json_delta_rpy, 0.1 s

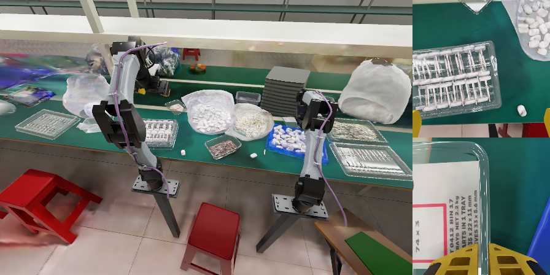R 517 -443 16, 8 -39 -92, -99 -16 -2, 4. L 280 356 313, 50 0 -86, -1 -100 -1, 93. Camera -344 25 692, 70 11 -70, 15 -99 0

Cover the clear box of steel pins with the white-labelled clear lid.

{"right": {"position": {"x": -0.5, "y": 0.7, "z": 10.3}, "rotation": {"roll": -0.1, "pitch": -0.3, "yaw": -0.1}, "grip": 0.00}}
